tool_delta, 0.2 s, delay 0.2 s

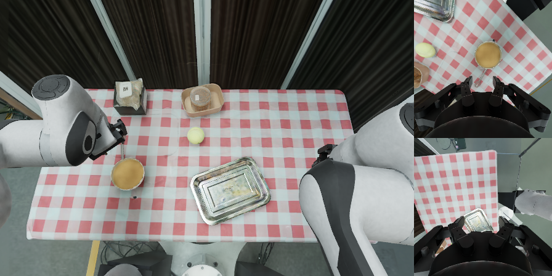R 265 597 120, -1 100 -3, -11 -3 -99, 85. L -302 722 269, -1 100 1, -79 0 -61, 53. Camera 897, -1 93 38, 100 1 0

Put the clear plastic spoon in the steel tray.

L469495555500501531495
